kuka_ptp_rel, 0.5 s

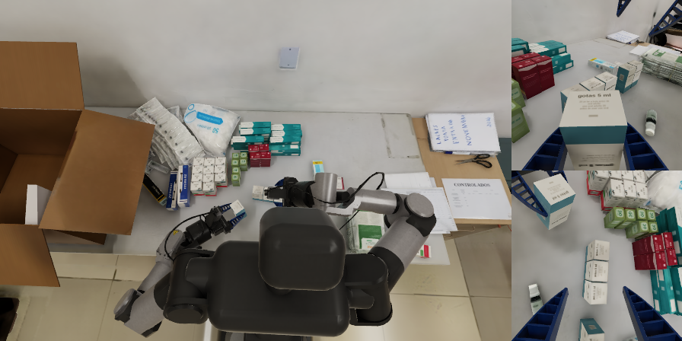R joints -60 -58 51 -136 119 -72 85, 325 -20 237, 29 46 -84, 95 -3 31, 64. L joints 22 45 -15 -106 -41 -38 22, 284 138 140, 57 -80 -18, -79 -59 13, 50. Camera -16 45 1218, 41 2 -91, 3 -100 -1

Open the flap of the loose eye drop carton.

R: PTP_REL {A1 -8.65, A2 4.07, A3 5.20, A4 6.28, A5 -7.02, A6 0.52, A7 -6.04}
L: PTP_REL {A1 -2.99, A2 7.14, A3 -7.30, A4 0.52, A5 14.23, A6 3.35, A7 -30.98}
L: GRIP(42.4)
